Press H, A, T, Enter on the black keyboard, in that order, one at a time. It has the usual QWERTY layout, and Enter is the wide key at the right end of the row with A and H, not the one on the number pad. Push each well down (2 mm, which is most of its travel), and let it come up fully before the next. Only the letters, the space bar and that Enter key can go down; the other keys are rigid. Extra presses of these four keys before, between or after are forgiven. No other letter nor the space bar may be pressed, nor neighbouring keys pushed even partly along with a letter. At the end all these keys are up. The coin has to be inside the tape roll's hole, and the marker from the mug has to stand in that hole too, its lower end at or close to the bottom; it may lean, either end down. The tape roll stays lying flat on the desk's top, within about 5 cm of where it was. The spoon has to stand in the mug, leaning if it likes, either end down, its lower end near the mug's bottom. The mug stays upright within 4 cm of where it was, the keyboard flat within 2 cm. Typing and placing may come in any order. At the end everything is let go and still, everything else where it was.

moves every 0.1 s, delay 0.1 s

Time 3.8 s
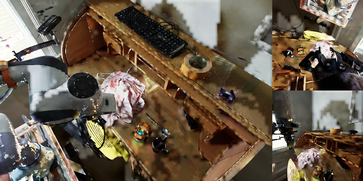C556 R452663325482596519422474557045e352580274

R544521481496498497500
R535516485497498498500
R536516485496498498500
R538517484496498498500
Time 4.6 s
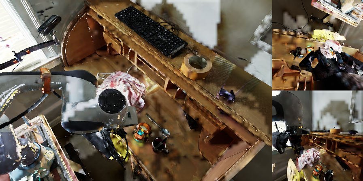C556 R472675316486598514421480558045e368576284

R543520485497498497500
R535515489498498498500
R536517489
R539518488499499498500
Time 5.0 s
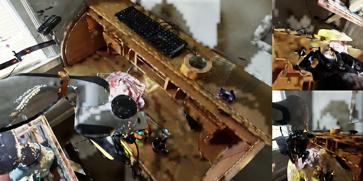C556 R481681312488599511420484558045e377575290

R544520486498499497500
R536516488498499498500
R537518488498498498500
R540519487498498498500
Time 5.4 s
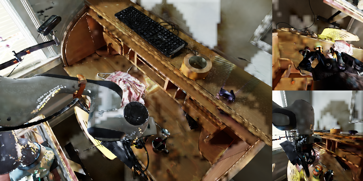C556 R490686308490599509420487558045e386576296

R544521485498498497500
R536517487
R538518485498499498500
R540519484498499498500
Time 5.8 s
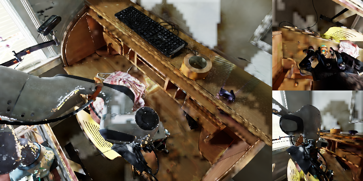C556 R500692305492599507419489558045e395579303

R545521482498499497500
R537517485498499498500
R538519485498499498500
R540520486498498498500
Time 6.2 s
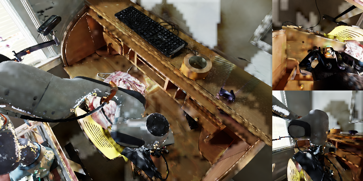C556 R509698301494600505419492558045e404583308

R545522484498498497500
R537518488498498498500
R537522487498498498500
R539524488499498497500
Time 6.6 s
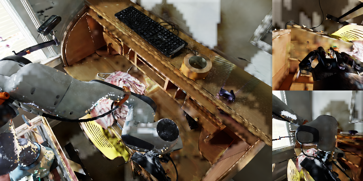C556 R518703297496600502419495558045e413589312

R543528486499499497500
R534521489
R533525488
R533528489500498498500
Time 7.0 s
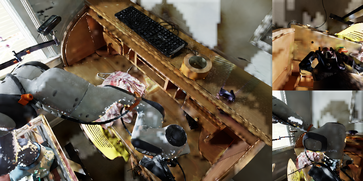C556 R527710293497600500419498558045e422596314

R536532488500498498500
R535537486
R533537487
R529534489
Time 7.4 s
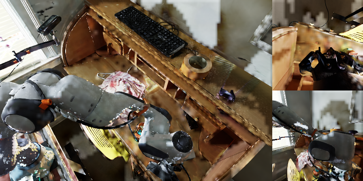C556 R534719289498600499418499558045e429603314

R524525493
R520520495501499498500
R518516497502499497500
R515513498502499498500
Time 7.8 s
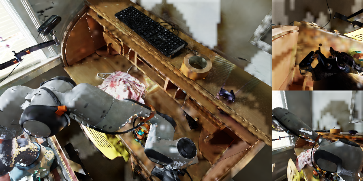C556 R539728286498600498418500558045e435611313

R513512498502499498500
R512511498502499498500
R511509499502498498500
R511509500502498499500
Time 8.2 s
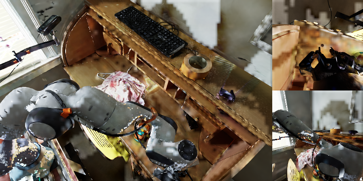C556 R541731285499600498418500558045e437614313

R511509500502499499500
R511509499503499499500
R509507500503499499500
R508504500503499499500
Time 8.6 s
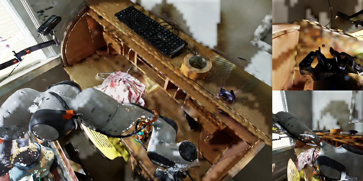C556 R542733285499600498418500557045e438616313

R507502501
R506501502
R505500503
R505501503
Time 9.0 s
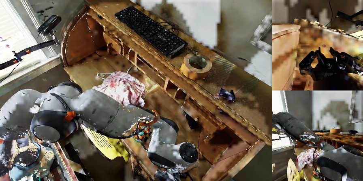C556 R543734284499600498418500557045e439616312

R504501502
R503501500
hold
hold
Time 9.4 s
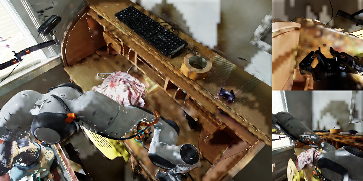C556 R544734285500600500418500557045e439617311

hold
hold
hold
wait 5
R498502500499500500487
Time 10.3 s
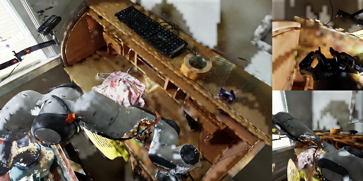C556 R544734285500600500417499556045e440617311

R498505499499500500487
R496512498499500500489
R495518497
R496517497
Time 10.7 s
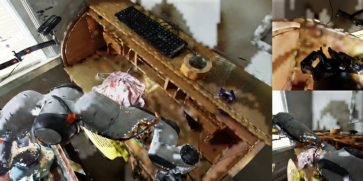C556 R543736285499600500417499556032e440618311

R497517498
R499516498
R499514499
R500513499
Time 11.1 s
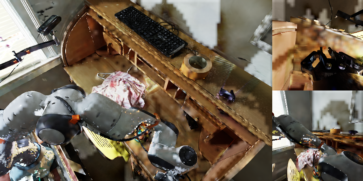C556 R542740284498600500418498557032e441620311

R500512500
R501511501
R501509501
R501508500
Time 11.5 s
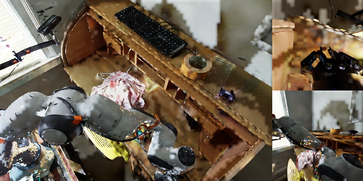C556 R542743285497600500417498556032e442621312

R502508500
R502506499
R502506499
R502506499
R502506499
R502506499
R502506499
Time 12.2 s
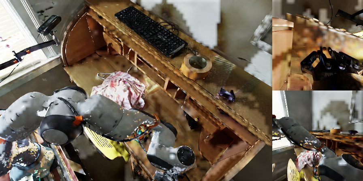C556 R542744285498600500417498556032e442622312

R500505499
R498505499
R497505499
R496505500
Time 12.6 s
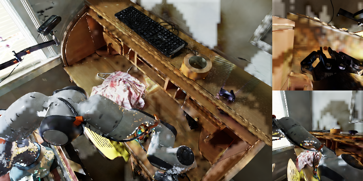C556 R543744285500600499417500556032e442622312

R496505500
R496505500
R496505500
R496503500500500500468
R496501500500500500468
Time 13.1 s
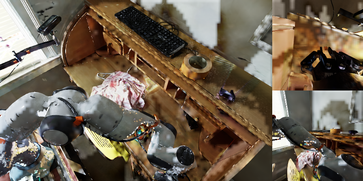C556 R543744285500600499417500556031e442622312

R496501500500500500471
R495498499500500501481
R494498499500500501483
R494498499500500501483
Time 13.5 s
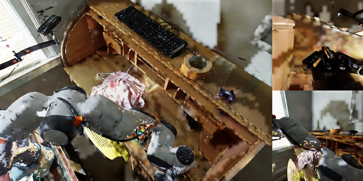C556 R543744286500600500417500556017e442621312

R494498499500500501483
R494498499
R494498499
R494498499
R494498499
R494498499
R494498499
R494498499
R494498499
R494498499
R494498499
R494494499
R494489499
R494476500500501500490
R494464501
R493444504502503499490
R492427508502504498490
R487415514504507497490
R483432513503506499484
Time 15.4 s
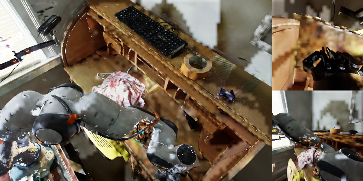C556 R545734286504600502418503557012e439616311

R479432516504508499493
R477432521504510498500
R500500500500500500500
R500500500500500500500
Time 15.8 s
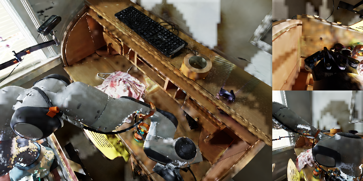C556 R545718291510599506421504561000e432606311

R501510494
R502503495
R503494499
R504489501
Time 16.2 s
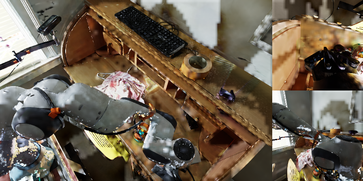C556 R544722290509599505421504561000e433607311

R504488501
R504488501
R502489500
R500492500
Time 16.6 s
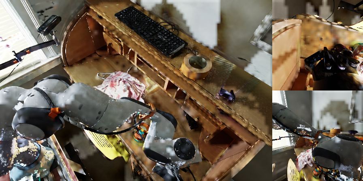C556 R545721291510599505421505561000e433607311

R497494499
R496496500
R495497500
R496498500
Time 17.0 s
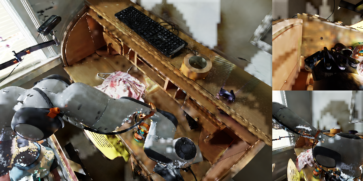C556 R546719291510599506421504561000e433607311

R497500499
R498501499
R498501499
hold
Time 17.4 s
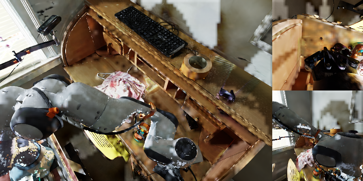C556 R545719291509599506421504561000e433606311

hold
R499506498499500501532
R499511497498500502532
R500523493497500503529
R502532491497500504520
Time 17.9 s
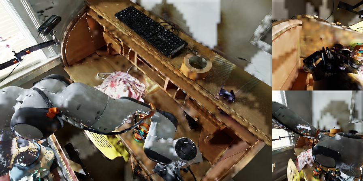C556 R544719290508600506421503561017e433607311

R504533490497501504511
R507533490497501504500
R510528491497501503500
R511525492497500503500
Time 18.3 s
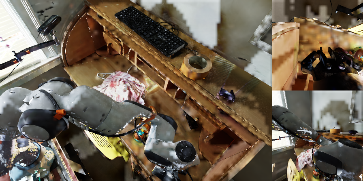C556 R542727288504600503421501561032e435610311

R511521494497500502500
R511519495
R511516496
R510515496499501501500
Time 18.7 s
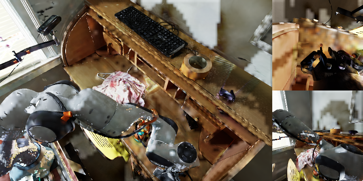C556 R543732286501600501420501560032e438614311

R510515496
R510516496499501502500
R510515497
R510512498
